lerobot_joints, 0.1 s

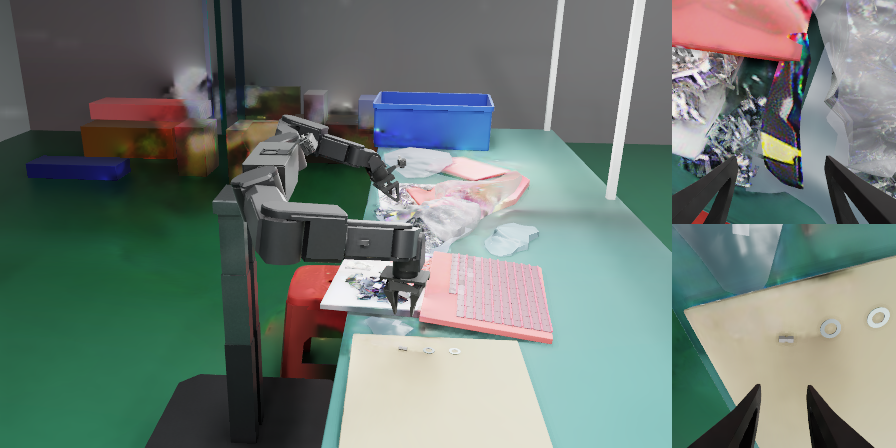R joints -106 73 114 -93 -82 55 75, 470 -411 120, 0 0 -100, 97 -26 0, 35. L joints 105 -96 -119 112 93 37 -43, 451 540 88, 48 19 -85, 37 -93 1, 67. Torso joints 120. Base. Camera 419 -1745 811, -7 94 -34, 100 8 0
{"right_j1.pos": -106.1, "right_j2.pos": 73.3, "right_j3.pos": 113.6, "right_j4.pos": -93.4, "right_j5.pos": -81.9, "right_j6.pos": 55.2, "right_j7.pos": 75.2, "right_grip.pos": 35, "left_j1.pos": 104.7, "left_j2.pos": -96.3, "left_j3.pos": -118.5, "left_j4.pos": 111.6, "left_j5.pos": 93.3, "left_j6.pos": 37.2, "left_j7.pos": -42.9, "left_grip.pos": 67, "t1.pos": 120.0, "forward.pos": 0.0, "left.pos": 0.0, "turn_left.pos": 0.0}

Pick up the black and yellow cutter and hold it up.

{"right_j1.pos": -106.1, "right_j2.pos": 73.3, "right_j3.pos": 113.6, "right_j4.pos": -93.4, "right_j5.pos": -81.9, "right_j6.pos": 55.2, "right_j7.pos": 75.2, "right_grip.pos": 36, "left_j1.pos": 104.3, "left_j2.pos": -96.0, "left_j3.pos": -119.2, "left_j4.pos": 111.3, "left_j5.pos": 93.7, "left_j6.pos": 37.1, "left_j7.pos": -42.0, "left_grip.pos": 67, "t1.pos": 120.0, "forward.pos": 0.0, "left.pos": 0.0, "turn_left.pos": 0.0}
